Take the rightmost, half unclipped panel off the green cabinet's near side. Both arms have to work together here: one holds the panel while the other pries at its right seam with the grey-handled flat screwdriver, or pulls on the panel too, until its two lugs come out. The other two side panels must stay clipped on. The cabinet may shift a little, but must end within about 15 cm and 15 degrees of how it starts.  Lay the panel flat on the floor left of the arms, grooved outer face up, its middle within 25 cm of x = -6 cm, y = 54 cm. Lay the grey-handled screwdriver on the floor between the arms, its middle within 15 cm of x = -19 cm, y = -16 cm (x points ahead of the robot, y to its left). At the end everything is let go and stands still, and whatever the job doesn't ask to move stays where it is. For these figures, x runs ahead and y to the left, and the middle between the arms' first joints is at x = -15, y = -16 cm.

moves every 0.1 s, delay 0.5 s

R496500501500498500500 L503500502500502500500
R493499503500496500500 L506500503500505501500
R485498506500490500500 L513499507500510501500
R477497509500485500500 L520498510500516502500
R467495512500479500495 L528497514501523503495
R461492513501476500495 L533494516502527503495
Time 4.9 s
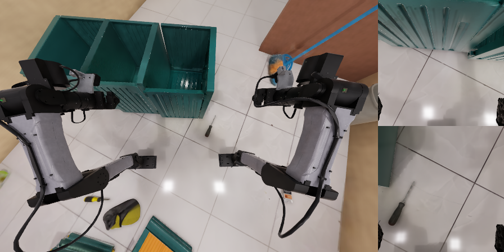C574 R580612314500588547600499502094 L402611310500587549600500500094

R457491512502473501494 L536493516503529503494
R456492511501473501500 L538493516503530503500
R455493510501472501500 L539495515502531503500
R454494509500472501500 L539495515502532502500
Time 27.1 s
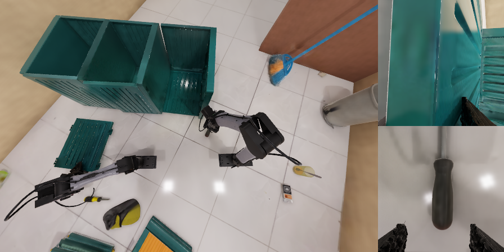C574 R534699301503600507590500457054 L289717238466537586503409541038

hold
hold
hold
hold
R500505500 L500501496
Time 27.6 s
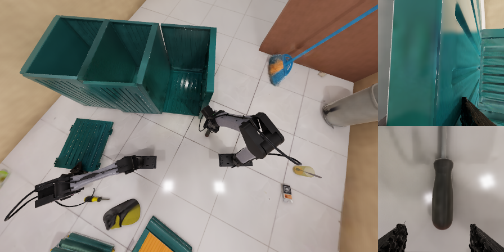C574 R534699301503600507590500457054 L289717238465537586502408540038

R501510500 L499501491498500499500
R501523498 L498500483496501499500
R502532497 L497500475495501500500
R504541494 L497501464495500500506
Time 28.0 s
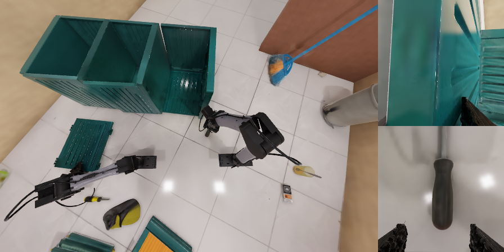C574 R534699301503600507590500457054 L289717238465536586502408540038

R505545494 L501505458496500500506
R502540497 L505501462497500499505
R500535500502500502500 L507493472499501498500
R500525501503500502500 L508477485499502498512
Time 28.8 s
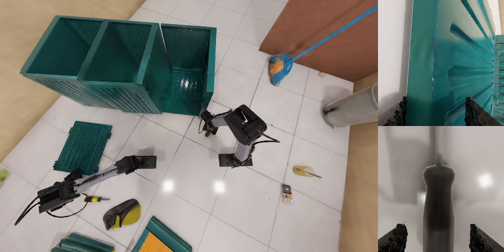C574 R535716300505600505590498457054 L285717223463547580504415552045

R505505493 L498446496495501502507
R506505492498500499460 L499452498496501502500
R506504491498500499460 L501460500497500501500
R506503492498500499465 L504475502
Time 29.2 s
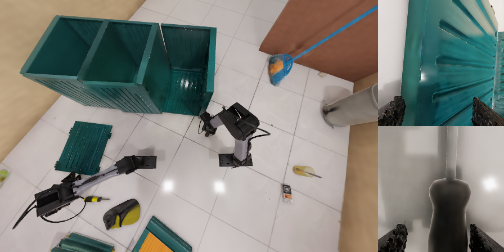C574 R533721302503600508590501457054 L287712220466551579502417555059

R506503491498500499471 L504483503
R506499491498500499471 L501487502
R506496491498500499471 L502488503503500498500
R505485490 L501487503503500499500
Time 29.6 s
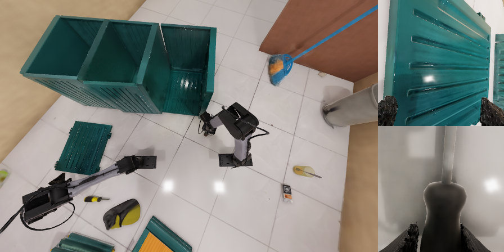C574 R533722303502600509590502457033 L286699218464556575505421562069

R505477490 L501487503503500499500
R504473491 L499487502
R502471494 L498487501
R502474493 L496488500
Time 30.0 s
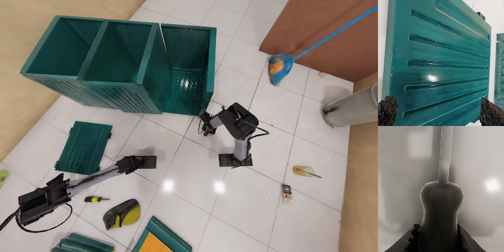C574 R533722303502600509590502457030 L286697217464558573505423564069

R504477492 L495489500501500503500
R504479492 L496492500
R504481493 L498497501
R503481494
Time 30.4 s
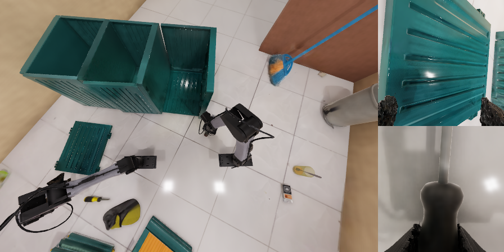C574 R534718302502600509590502457030 L288696218466558574502422562069

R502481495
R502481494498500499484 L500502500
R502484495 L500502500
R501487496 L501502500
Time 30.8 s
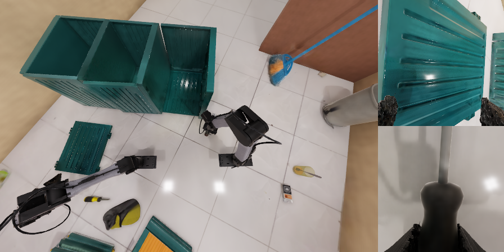C574 R534714301502600509590502457030 L287693218465557574504422562069

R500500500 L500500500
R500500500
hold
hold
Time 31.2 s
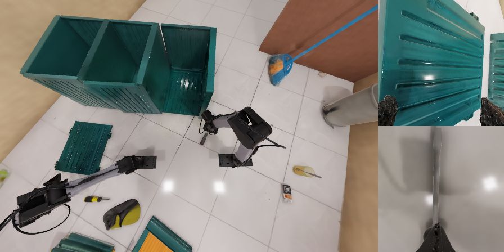C574 R534711301502600508590501457000 L286693218464556575504421562069

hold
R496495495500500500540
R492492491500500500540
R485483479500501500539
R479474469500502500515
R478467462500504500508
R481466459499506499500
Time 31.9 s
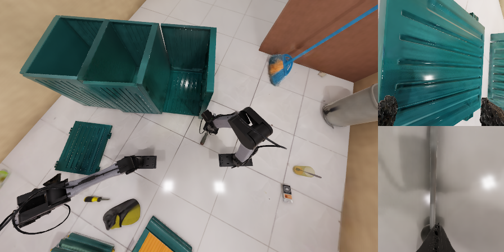C574 R535711300503600507590501457007 L286693218464556575504421562069

R492474465498507497500
R500481472497507496500
R506487483498506496500
R507489491499504496500
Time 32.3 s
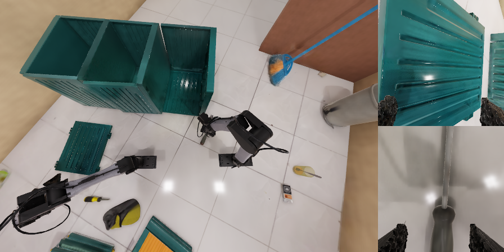C574 R528707295501600509591503459053 L286693218464556575504421562069

R505490495500502497500
R505490497
R504490498
R503490499
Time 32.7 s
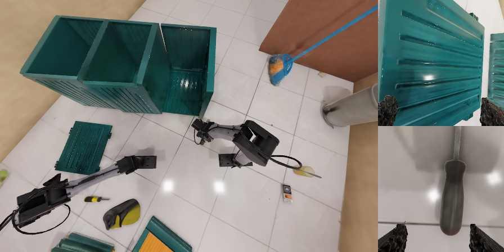C574 R521701286500600508590503457054 L286693218464556575504421562069

R502491500
R502494501
R502497502
R501499502
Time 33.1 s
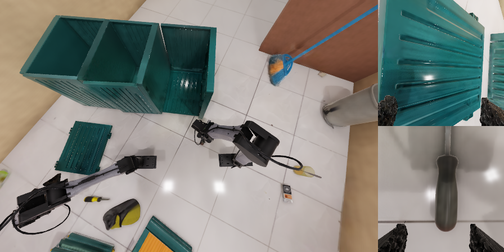C574 R522701284502600507589501454054 L286693218464556575504421562069

hold
R499500502
hold
hold
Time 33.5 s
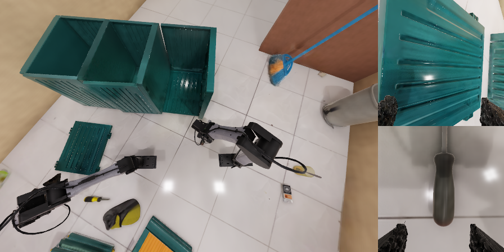C574 R523699284503600506589500454054 L286693218464556575504421562069

hold
R499505500
R499510499
R499522498
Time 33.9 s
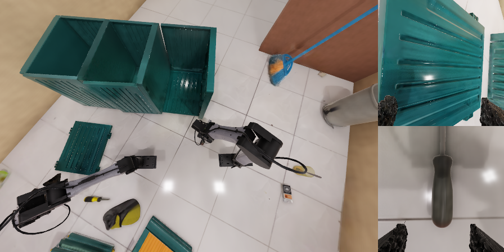C574 R523699284504600507589500454054 L286693218464556575504421562069

R499535497500501501500
R501548495
R502554493
R499549496
R497543500502501504500
R497534502502501504500
R498528501502501504500
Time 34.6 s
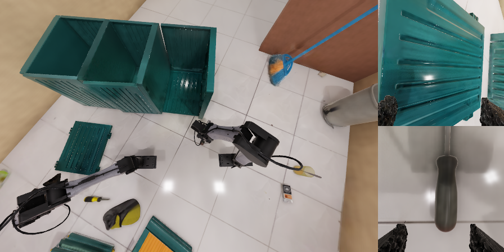C574 R523703284504600507589500454054 L286693218464556575504421562069

R500521500501500503500
R502517498
R505514496499500501460
R506512495498500500460
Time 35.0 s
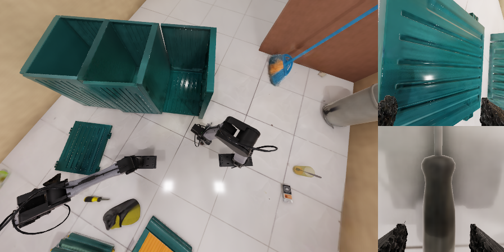C574 R523716283505600507589498454054 L286693218464556575504421562069

R507511494498500500465
R507511494498500499470
R507511494498500499470
R508511494498500499470
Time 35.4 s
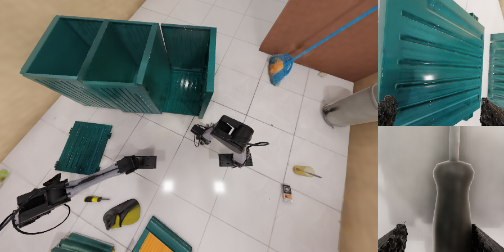C574 R521720284502600509588502453044 L286693218464556575504421562069

R508510493
R508510493
R508507492
R508503492497500498490
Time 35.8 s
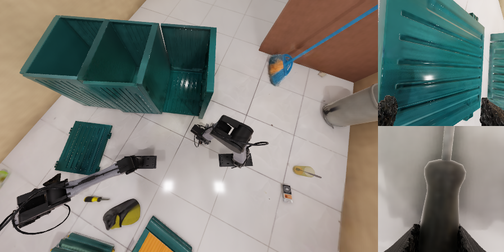C574 R521720284502600509588503453030 L286693218464556575504421562069

R508492491497500498490
R507480491
R506469491
R503460492
R502467492
R505476490497500498490
R505486492497500497490
R503490494
R500491496
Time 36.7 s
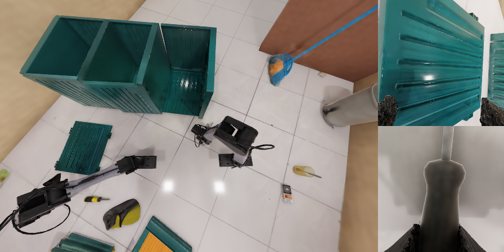C574 R522715284501600510588503453030 L286693218464556575504421562069

R499491498
R498491499
R498491499
R497492500
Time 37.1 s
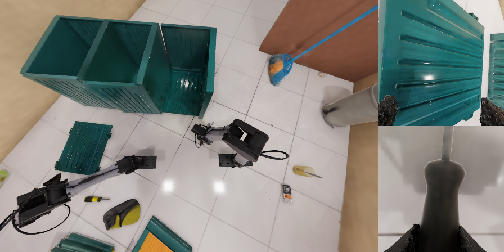C574 R523710282503600509589502454030 L286693218464556575504421562069

R497495500
R498498500
hold
hold
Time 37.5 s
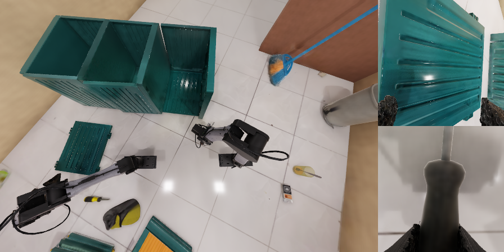C574 R523709282504600508589500454030 L286693218464556575504421562069

hold
hold
R495500494500499501490
R492501488500497501490
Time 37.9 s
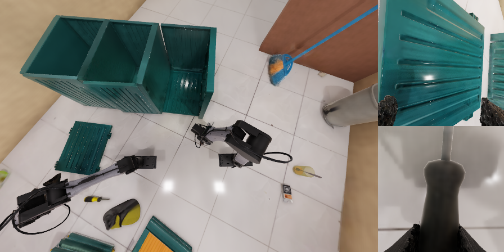C574 R523708282503600508588501453030 L286693218464556575504421562069

R485502477499494500490
R481503469499492500490
R484504472499494500490
R485505470499495499490
R486506468499495498490
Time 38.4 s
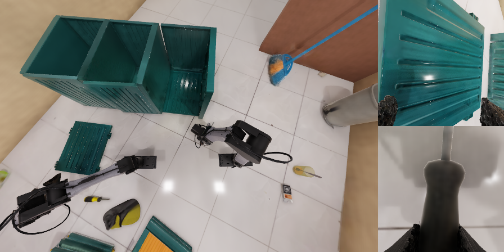C574 R523708281504600508589501454030 L286693218464556575504421562069

R483508463498493498490
R490509469498495497490
R494511470498496495490
R495512467499496495490
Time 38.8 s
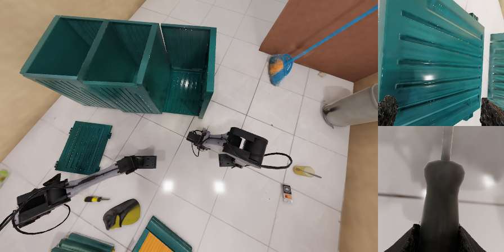C574 R516708272501600508593502464030 L286693218464556575504421562069

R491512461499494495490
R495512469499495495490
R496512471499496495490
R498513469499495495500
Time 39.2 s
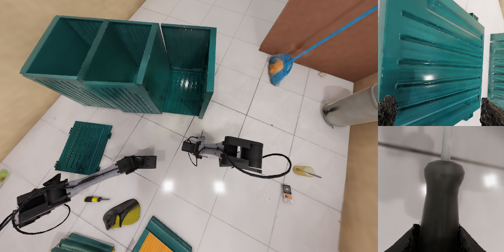C574 R508707262498600509596504473030 L286693218464556575504421562069

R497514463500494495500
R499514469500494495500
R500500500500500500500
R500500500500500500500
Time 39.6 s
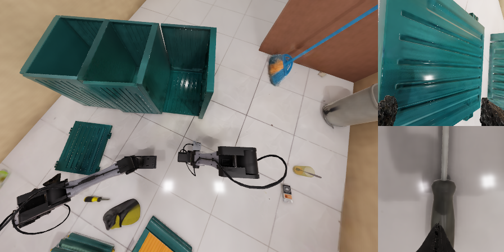C574 R502708250497600508598504482000 L286693218464556575504421562069

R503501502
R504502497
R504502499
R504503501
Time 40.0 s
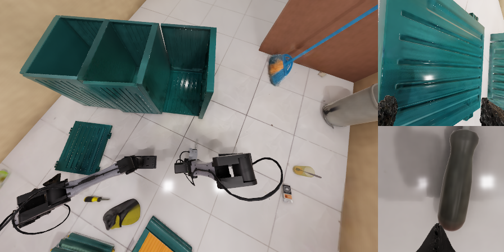C574 R497708239496600508599505490000 L286693218464556575504421562069

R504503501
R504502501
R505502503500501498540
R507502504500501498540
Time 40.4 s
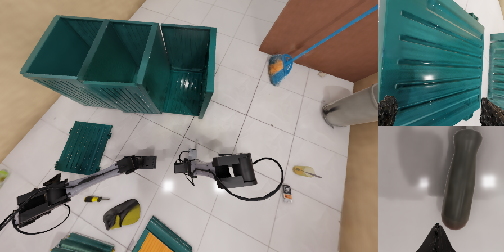C574 R496708239495600507599506490000 L286693218464556575504421562069

R510502507500503497539
R513502508500504496515
R514502508500504496508
R515502509500504496500
R515502509500504496500
R515501510500505496500
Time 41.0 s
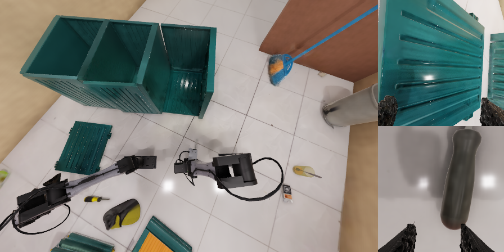C574 R497708239495600507599506490042 L286693218464556575504421562069

R514501509500504496500
R514501508500504496500
R514501507500504496500
R512501506500503497500
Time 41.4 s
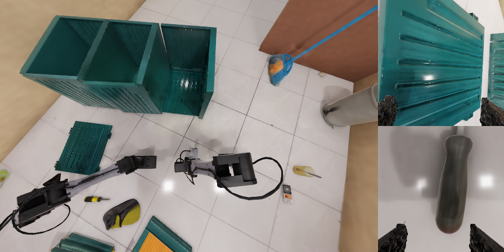C574 R498708241497600508599504488054 L286693218464556575504421562069

R511501505500502497500
R510501503
R509501503
R509501503
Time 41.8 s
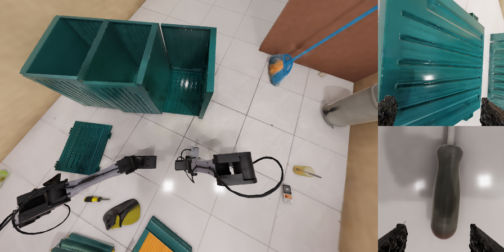C574 R500708243500600508599502485054 L286693218464556575504421562069

R508501503
R507501503
R505501502
R502500501
hold
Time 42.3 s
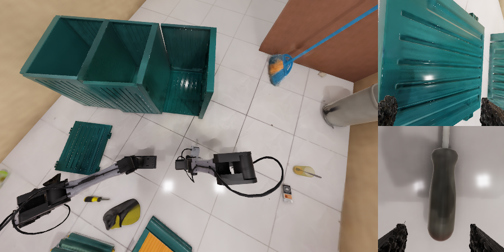C574 R501708243501600508599501484054 L286693218464556575504421562069

hold
hold
R500503503
R500506506500501501500
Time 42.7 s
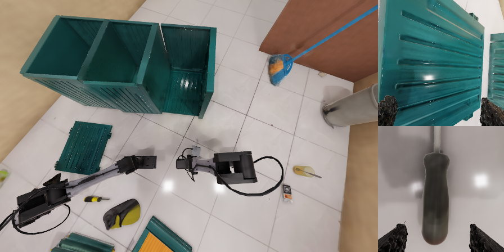C574 R503708244502600508599499483054 L286693218464556575504421562069

R500513512
R498519516500501502500
R494526518500500503500
R494534518500499503500
R495536512500497502500
R494534507500496503500
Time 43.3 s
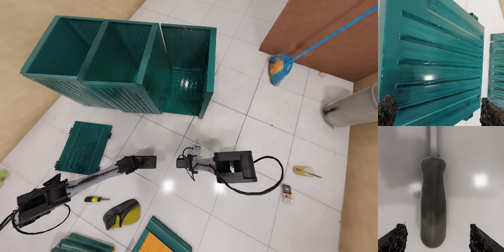C574 R504708245504600508598498481054 L286693218464556575504421562069

R491528503500496504500
R492523502500496504500
R493518501500497503495
R495515501500497502495
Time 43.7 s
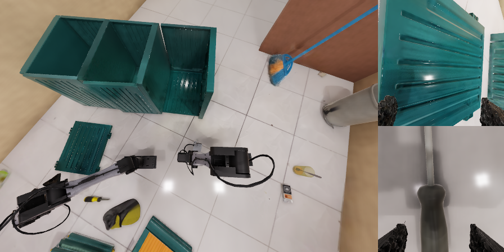C574 R505714251504600508597498477054 L286693218464556575504421562069

R496513500500497502490
R497512500500497501490
R497511500500498501490
R498511500500498501490
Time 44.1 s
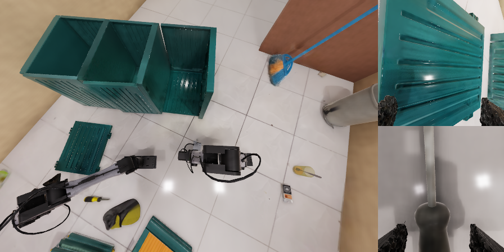C574 R504719252503600508597499478053 L286693218464556575504421562069

R498509500500498501490
R497505500500498501490
R498503500500499501490
R499502500500499501490
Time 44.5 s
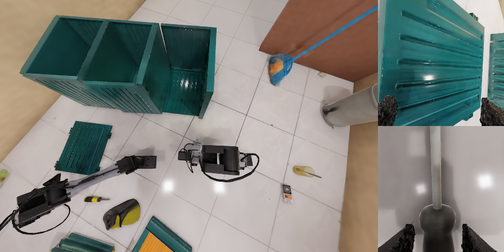C574 R504720252502600508598500478040 L286693218464556575504421562069

R499499499500500500495
R500496499500500500495
R500490499500500500495
R499485500500500500505
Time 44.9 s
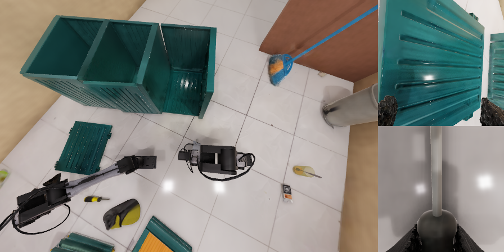C574 R504722253501600508598500480028 L286693218464556575504421562069

R499482500
R500479499
R500479499
R501481499
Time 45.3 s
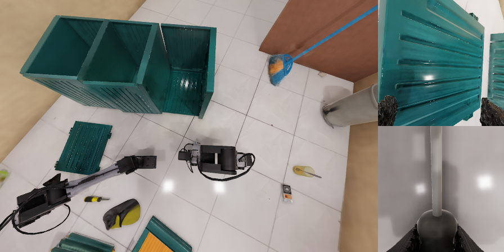C574 R503722253501600508598500480028 L286693218464556575504421562069

R502485499
R503486499
R502486499
R502486499
R501488500
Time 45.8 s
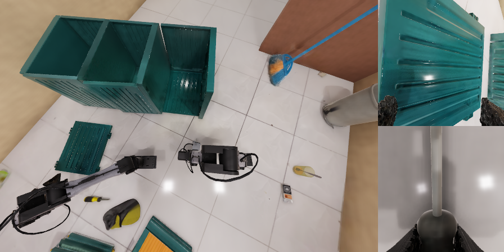C574 R503720253500600508598502480028 L286693218464556575504421562069

R502493500
R503497500
hold
hold
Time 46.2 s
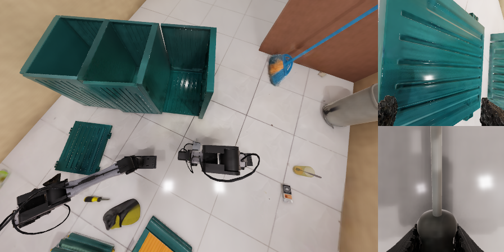C574 R503719253500600508598501480028 L286693218464556575504421562069

R497500500
R497500500
R497500500
R497500500
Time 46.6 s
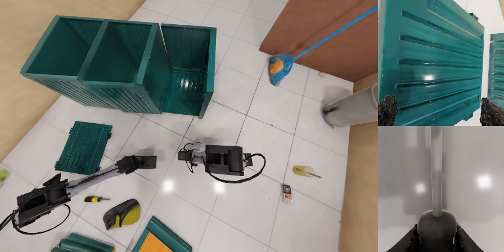C574 R504717252502600508598500480028 L286693218464556575504421562069

R497500500
R497500500
R497500500
R495500496500499502500
R493500492
R489500483500497501500
R485500474500496501500
R484502464500494500500
R489505460500495498500
R499509471500497495500
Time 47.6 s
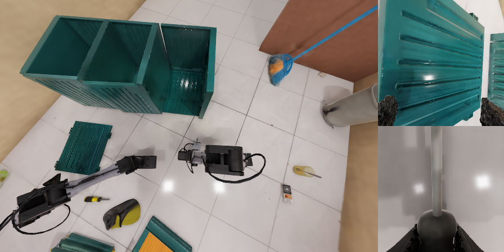C574 R504717252502600508598499480028 L286693218464556575504421562069

R503513473501498494500
R504515472501497493500
R503517472501497493500
R501519472501497494500
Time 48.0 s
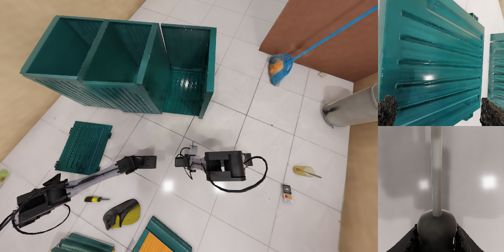C574 R496715244495600508599506487028 L286693218464556575504421562069

R506522484502499493500
R511525493502500493500
R514524500502501493500
R514523502502501494500
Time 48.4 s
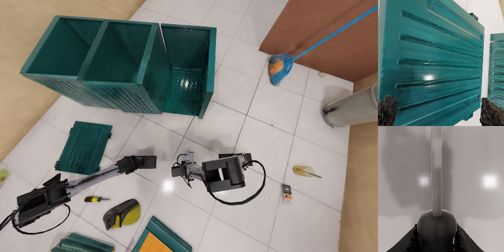C574 R491715233494600507600506493028 L286693218464556575504421562069

R510519501501501496526
R508516501501500497526
R507514500501500497516
R507514500
